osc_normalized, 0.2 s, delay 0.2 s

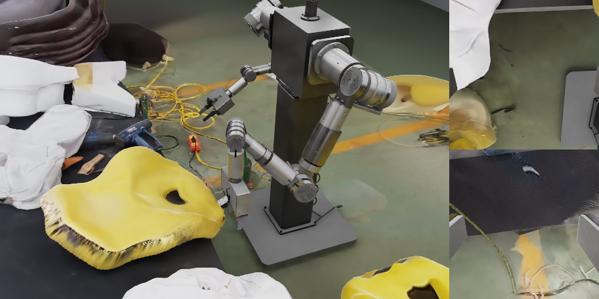R 294 -414 450, 81 -1 -59, -4 -100 -3, 65. L 452 422 554, 0 1 -100, -4 -100 -1, 80. Camera 872 1474 1597, -28 -78 -56, -94 34 0

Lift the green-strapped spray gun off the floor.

[-0.266, 0.019, -0.166, 0.019, 0.164, -0.037, -0.60, 0.000, 0.000, 0.000, 0.000, 0.000, 0.000, -1.00]
